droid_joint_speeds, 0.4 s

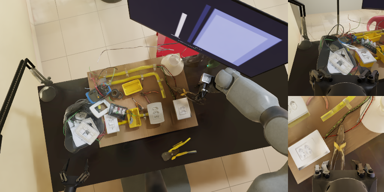R joints 58 57 -148 81 91 -10 -39, 492 -349 71, 1 20 -98, 85 -52 -10, 62. L joints 116 -69 -72 -136 -24 32 31, 306 329 174, 80 -23 -56, -28 -96 0, 89. Camera 414 -28 1111, 13 -4 -99, -25 -97 0

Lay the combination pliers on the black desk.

[-0.29, -0.04, 0.18, -0.10, -0.05, -0.01, 0.14, 0.31, 0.00, 0.00, 0.00, 0.00, 0.00, 0.00, 0.00, 0.00]
